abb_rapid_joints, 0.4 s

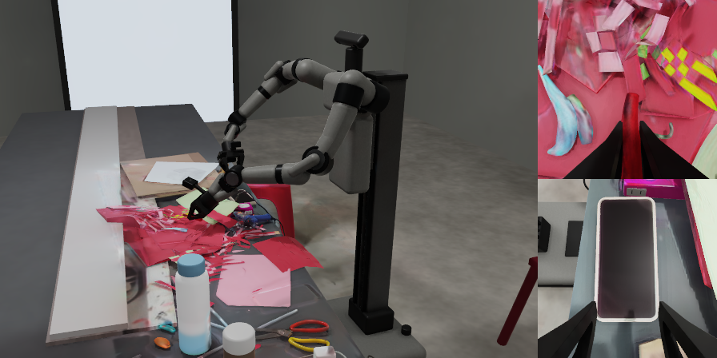R joints -24 84 -51 -88 22 -32 -58, 321 -331 93, 0 65 -76, 100 1 0, 49. L joints -25 5 -42 -72 24 36 -2, 558 -73 48, 53 -47 -70, -65 -76 2, 13. Camera 913 1701 841, -32 -88 -34, -94 34 0
T_ROB_R: MoveAbsJ [-24.1,83.6,-50.5,-88.5,21.8,-31.9,-57.7], vmax, fine, tool0;
T_ROB_R: g_MoveTo 48.6;
T_ROB_L: MoveAbsJ [-24.7,5.3,-42.4,-72.2,23.7,35.6,-2.3], vmax, fine, tool0;
T_ROB_L: g_MoveTo 13.0;

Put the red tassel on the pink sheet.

T_ROB_R: MoveAbsJ [-24.1,83.7,-50.7,-88.6,21.9,-31.8,-57.7], vmax, fine, tool0;
T_ROB_R: g_MoveTo 52.2;
T_ROB_L: MoveAbsJ [-24.9,18.4,-42.2,-88.4,32.1,41.0,0.9], vmax, fine, tool0;
T_ROB_L: g_MoveTo 10.5;
